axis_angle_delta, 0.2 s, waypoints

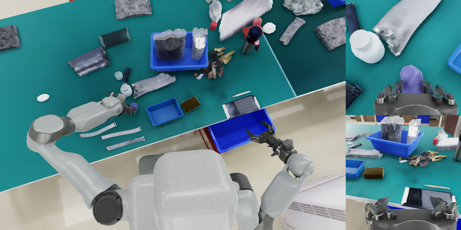R 304 -437 196, 75 35 -56, 42 -91 -1, 89. L 516 214 38, 30 -21 -93, -58 -82 0, 38. Camera 55 -4 1326, 29 -2 -96, -9 -100 -1

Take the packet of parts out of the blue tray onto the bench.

left position: 0.0 0.1 -1.1; rotation: 0.06 0.39 -0.92 0.1; gripper: 6.2
